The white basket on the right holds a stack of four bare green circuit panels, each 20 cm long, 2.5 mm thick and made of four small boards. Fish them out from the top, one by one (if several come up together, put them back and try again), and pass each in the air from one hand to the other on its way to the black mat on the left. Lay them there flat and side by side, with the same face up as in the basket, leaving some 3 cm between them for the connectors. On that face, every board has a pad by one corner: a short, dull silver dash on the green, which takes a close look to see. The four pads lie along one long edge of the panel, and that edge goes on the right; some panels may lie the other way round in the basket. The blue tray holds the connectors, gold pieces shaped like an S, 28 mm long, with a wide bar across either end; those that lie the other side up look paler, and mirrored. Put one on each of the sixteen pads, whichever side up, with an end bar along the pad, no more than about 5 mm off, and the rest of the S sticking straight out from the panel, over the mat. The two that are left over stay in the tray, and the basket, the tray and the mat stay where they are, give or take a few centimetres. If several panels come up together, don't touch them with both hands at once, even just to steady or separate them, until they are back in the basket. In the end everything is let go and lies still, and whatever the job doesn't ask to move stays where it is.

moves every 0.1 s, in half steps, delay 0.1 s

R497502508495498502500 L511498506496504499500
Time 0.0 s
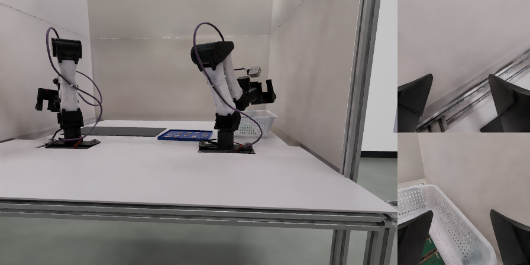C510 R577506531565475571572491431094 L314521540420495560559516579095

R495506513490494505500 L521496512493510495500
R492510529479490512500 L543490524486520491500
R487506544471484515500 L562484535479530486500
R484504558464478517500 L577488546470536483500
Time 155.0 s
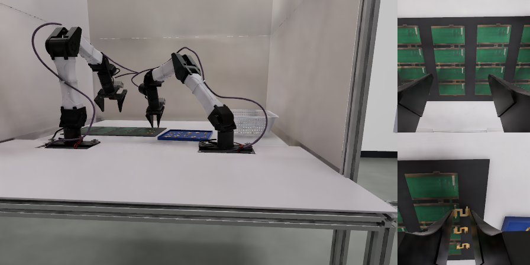C510 R440547567506591542599498489027 L383526566507586551599499488094

R500516500
R500514500
R500512500
R502510501
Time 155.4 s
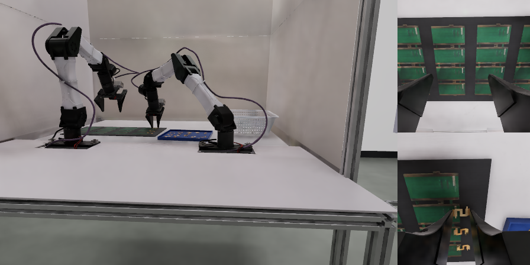C510 R440548567506591542599498489027 L383526566507586551599499488094

R502510501
R502508501
R499504502
hold
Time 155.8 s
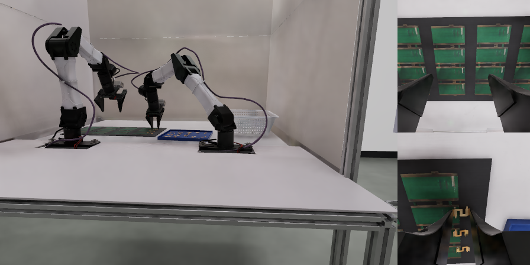C510 R440549567506591542599498489027 L383526566507586551599499488094

hold
hold
hold
R502502501498502499518
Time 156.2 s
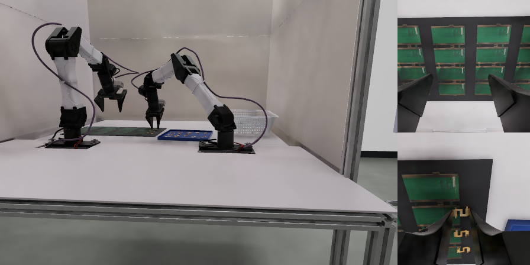C510 R440549567506590542599499489027 L383526566507586551599499488094

R502500501498502499518
R502500501500502500515
R490500503
R489500502
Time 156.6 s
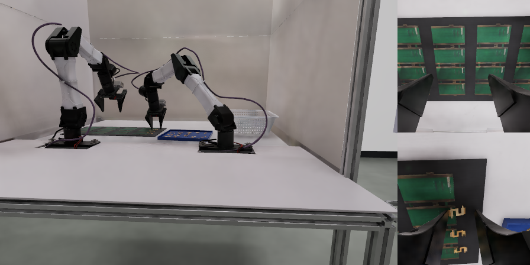C510 R442550567509590542599496488043 L383526566507586551599499488094

R489500502
R489500502
R489486502
R489472502
R490466503
R495464502
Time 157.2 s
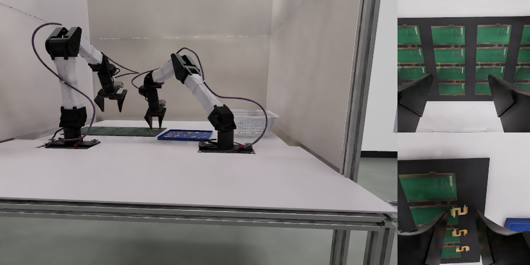C510 R440549567506591541599499488043 L383526566507586551599499488094

R509458499501498496500
R518454491498496493500
R540454472499486491495
R559456453499474491495
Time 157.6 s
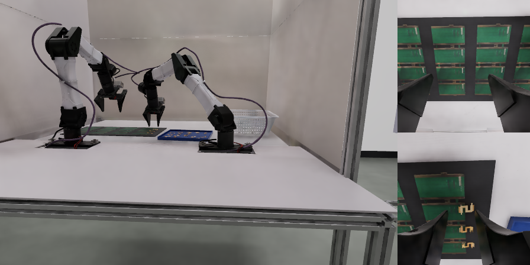C510 R438546568503590542599502488043 L383526566507586551599499488094

R580458435499464491500
R579438439505456498500
R560430457511456504500
R560440462513456505500
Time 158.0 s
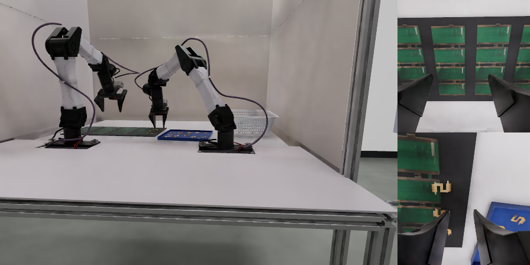C510 R448546556502593537600498502039 L383526566507586551599499488094

R567456460512454502500
R569466461509458499500
R570466459509456499500
R567462460510454501500
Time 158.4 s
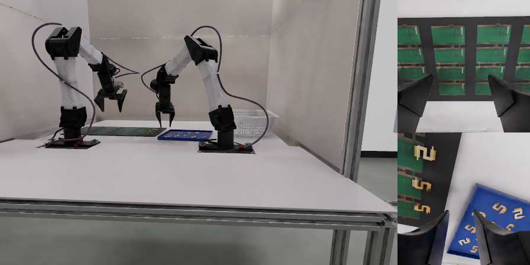C510 R457544547492592538598500520039 L383526566507586551599499488094

R568468456508456501500
R572470453509456499500
R570474453509454499500
R568480452507456498500
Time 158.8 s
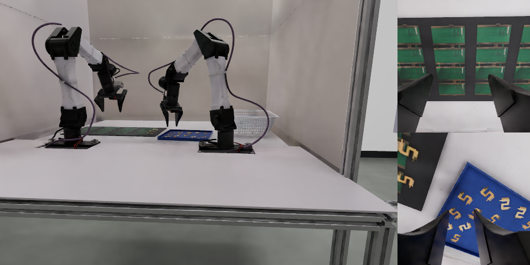C510 R466542539484592536593502538039 L383526566507586551599499488094

R571484449507454498500
R572486447507454498500
R569490448507456498500
R564496451505458498500
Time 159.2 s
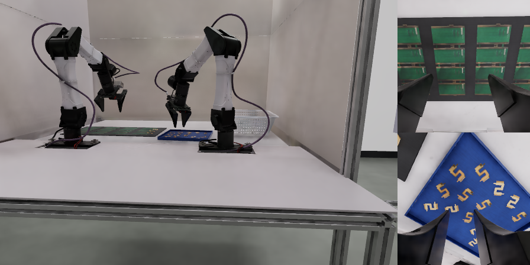C510 R475541530476591533584502554039 L383526566507586551599499488094

R555502458505462498500
R552508461504466495500
R546510465504470495500
R537504473505474498500
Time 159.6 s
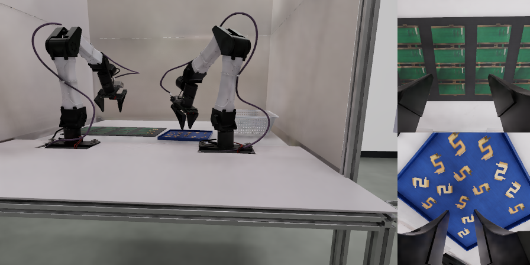C510 R482543523471591530575502566039 L383526566507586551599499488094

R529500483505480498500
R526500488505484498500
R523502489505486498500
R524506485503486497500
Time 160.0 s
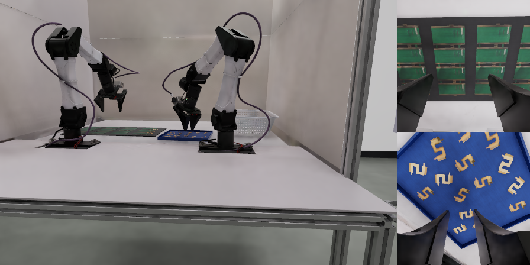C510 R485544520469591528570502571039 L383526566507586551599499488094

R526506486503486497500
R524504487503488497500
R523502489504488499500
R520500492504490499500
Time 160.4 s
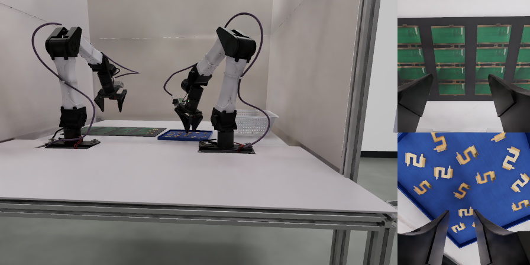C510 R487546518468591527567502574039 L383526566507586551599499488094

R517498495504492499500
R513494498503494497500
R511496498503494497500
R512496496503496497500
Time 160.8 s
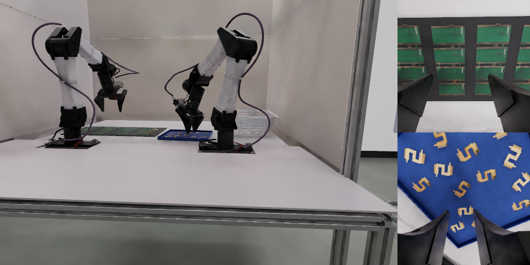C510 R488546518467590527566502575039 L383526566507586551599499488094

R512496496503496497500
R512496496
R511498498
R510502495
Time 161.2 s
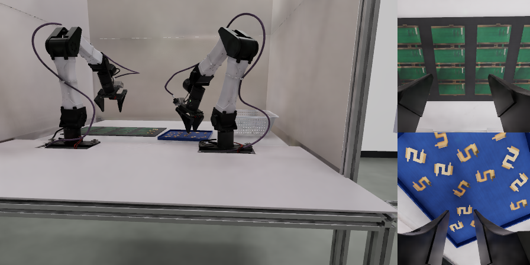C510 R488545518466590528565501576039 L383526566507586551599499488094

R508504494
R506504494
R503502497
hold
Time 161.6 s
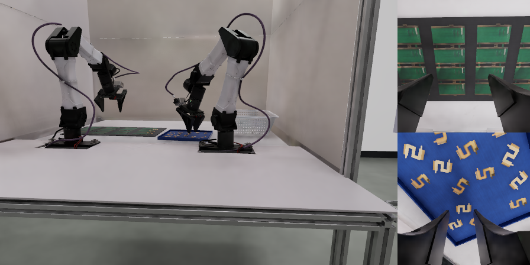C510 R489545518467590527564500577039 L383526566507586551599499488094

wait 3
R500504500
R502506501
R502512501
R503516503
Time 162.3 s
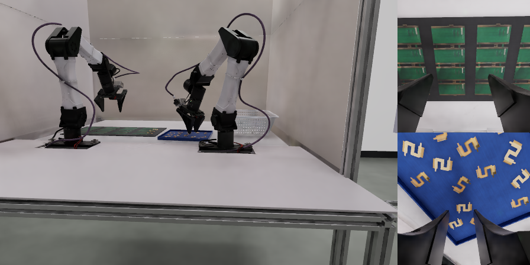C510 R489546517467591526564501577039 L383526566507586551599499488094

R500512506
R499514510
R498514512
R498514512
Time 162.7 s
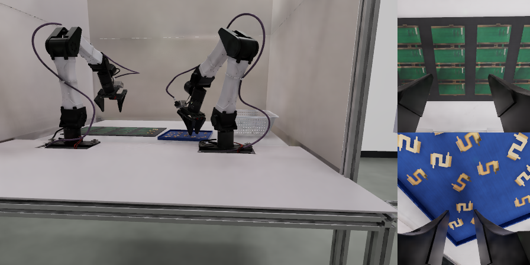C510 R490548516468591526565501576039 L383526566507586551599499488094

R498512512
R495510513503500503500
R494506511
R494506511
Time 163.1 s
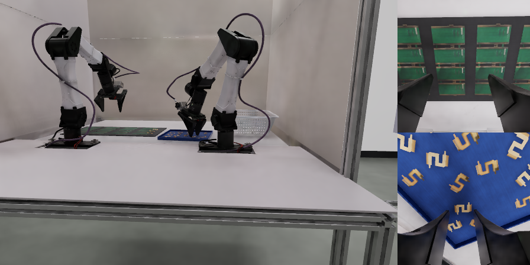C510 R491550516468591526565501576039 L383526566507586551599499488094

R495502509
R494502511
R495502509
R493502508
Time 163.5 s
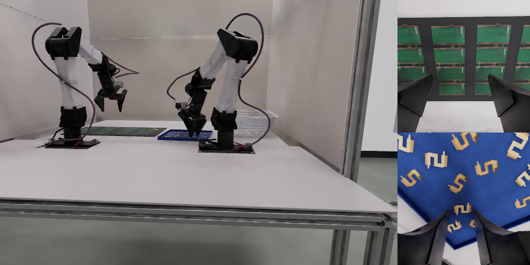C510 R491550517468591527565501576039 L383526566507586551599499488094

R494502506
R494502504
hold
hold
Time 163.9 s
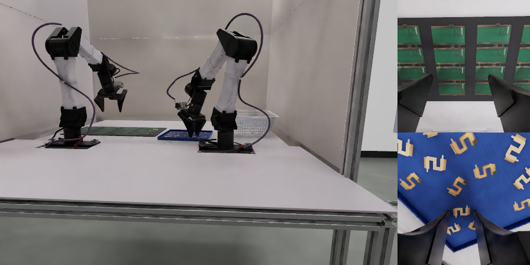C510 R491550518468591528565500576039 L383526566507586551599499488094

hold
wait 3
R501500498498500499494
R501500498498500499494
R501500498500500500488
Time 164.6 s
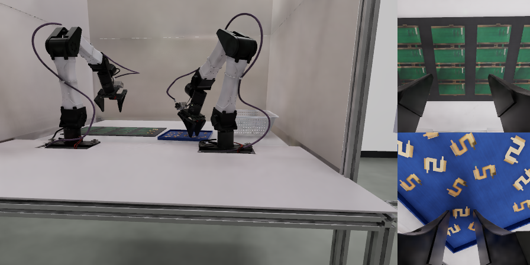C510 R490550518467590528565500576036 L383526566507586551599499488094

R499500497498500499488
R499500497498500499488
R501500498498502499488
R501500498498502499494
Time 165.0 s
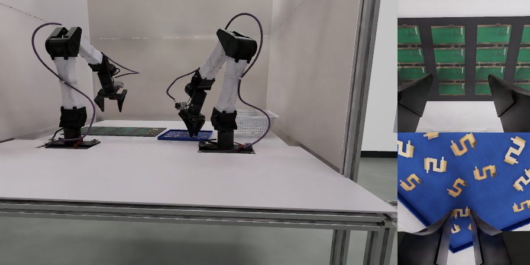C510 R490550518467590528565500576027 L383526566507586551599499488094

R501500498498500499494
R501486498498500499494
R501472498498500499504
R501468498
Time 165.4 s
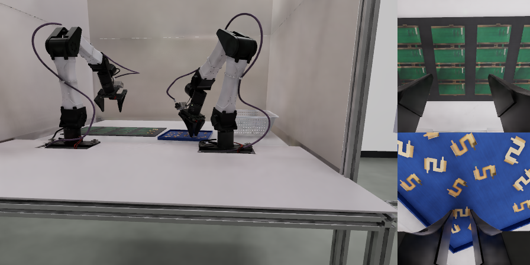C510 R491550518467591527565500576027 L383526566507586551599499488094

R499464504
R498458506
R498450506
R488444517508506503500
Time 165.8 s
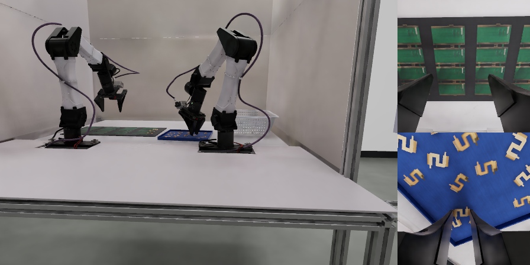C510 R491548517469592524565502576027 L383526566507586551599499488094

R480444527508510503500
R464456547508520503500
R454468564508530503500
R456480565506532502500
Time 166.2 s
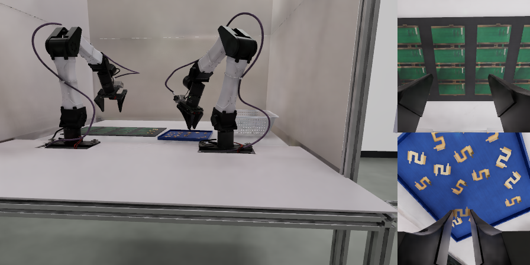C510 R487542520468591526567502574027 L383526566507586551599499488094

R452482576510536501500
R445476589516540503500
R441474596518540504500
R437474599518542504500
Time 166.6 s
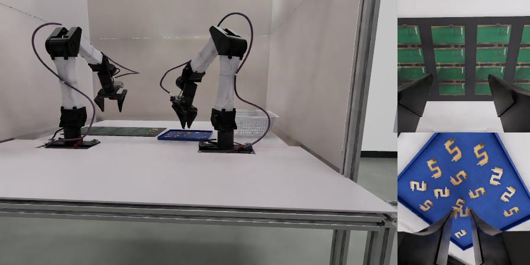C510 R480542528473592528577503564027 L383526566507586551599499488094

R437474599518544504500
R440474598518544504500
R438476597520544505500
R441478596518546504500
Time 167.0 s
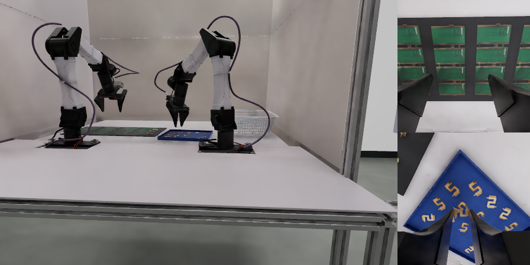C510 R471542540478591535587502550027 L383526566507586551599499488094

R444478593518544504500
R441478594518544502500
R447478589516546502500
R449480584515544499500
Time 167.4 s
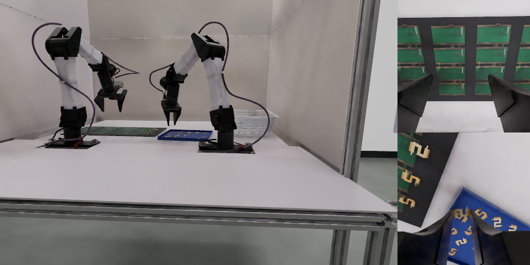C510 R461542552483589542594501534027 L383526566507586551599499488094

R452484581513544498500
R455488580512546496500
R458488576512544496500
R465492570510542495500
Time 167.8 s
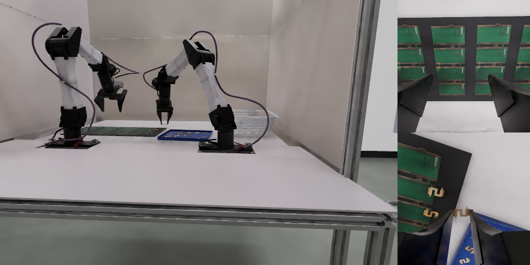C510 R451542564490588547598502517027 L383526566507586551599499488094

R476496557511538493500
R483496547509534493500
R489494538509528493500
R493490532509524493500
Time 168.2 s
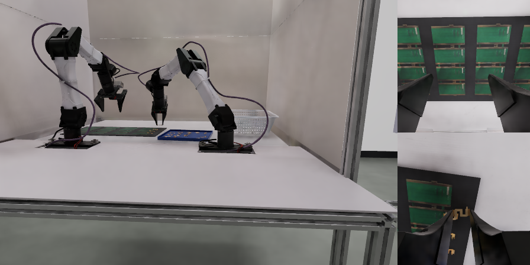C510 R445545573498587549600501502027 L383526566507586551599499488094

R500486525509520493500
R501486522509516493500
R502486520509514493500
R499488521508514494500
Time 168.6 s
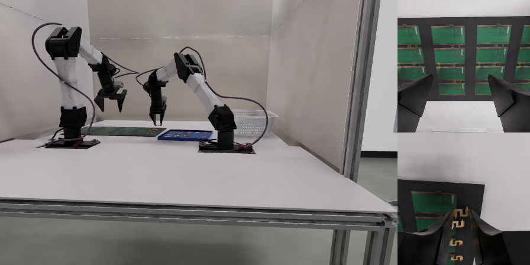C510 R443546576502587549600501496027 L383526566507586551599499488094

R498490523510514495500
R498490523510514495500
R502488520511512493500
R503484516511510493500
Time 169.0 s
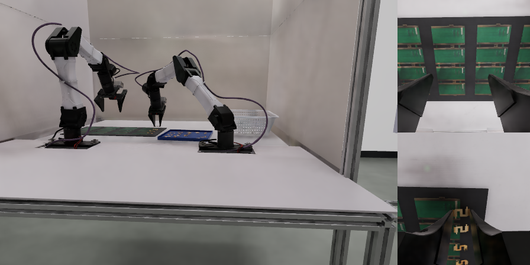C510 R441547578503587549600501492027 L383526566507586551599499488094

R507480511509508493500
R507478509508506494500
R509478512510506495500
R509480512510506495500
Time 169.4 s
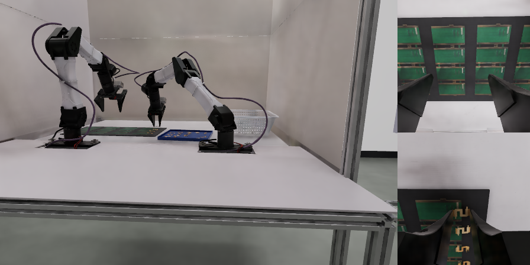C510 R441547578505587549600500491027 L383526566507586551599499488094

R507482511508504494500
R504484508508504496500
R500486506
R501494503
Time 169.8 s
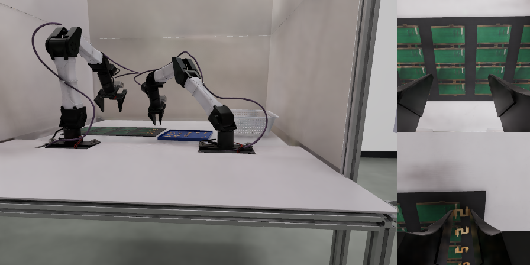C510 R441546580508585552599498488027 L383526566507586551599499488094

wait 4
R500500500
R498504499
R497510501
R497514501
R497520501
R497526503
R497528501
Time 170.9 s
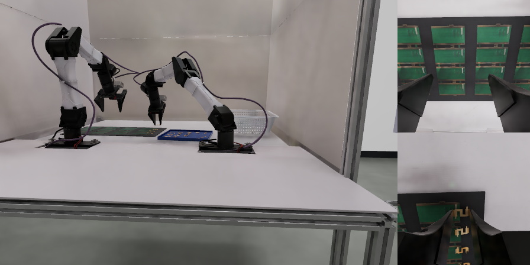C510 R441545580508584553599498488027 L383526566507586551599499488094

R500530500
R501530498
R500526500
R500522500
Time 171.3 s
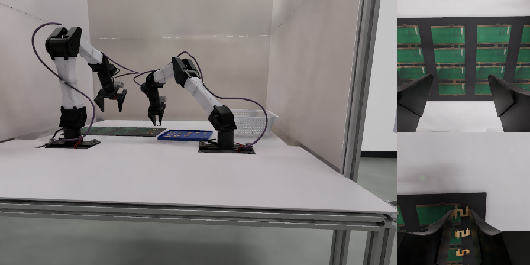C510 R441546580508584553599498488027 L383526566507586551599499488094

R500522500
R501522498
R501522498
R501522498
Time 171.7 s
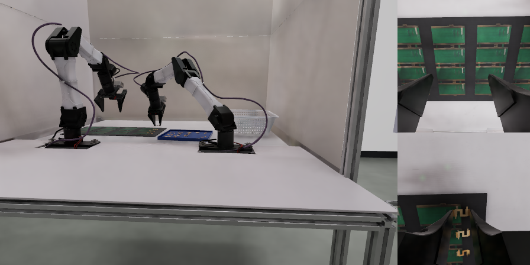C510 R441547580508584553599498488027 L383526566507586551599499488094

R501516498
R500510500
R500506500
hold
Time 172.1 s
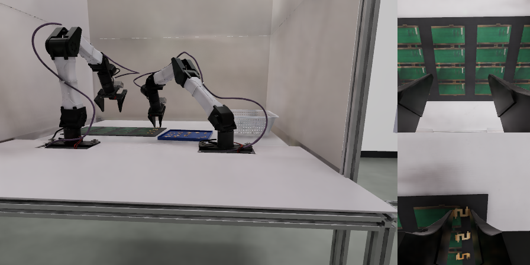C510 R441549580508584553599498488027 L383526566507586551599499488094

hold
hold
hold
hold
R499500497497498501518
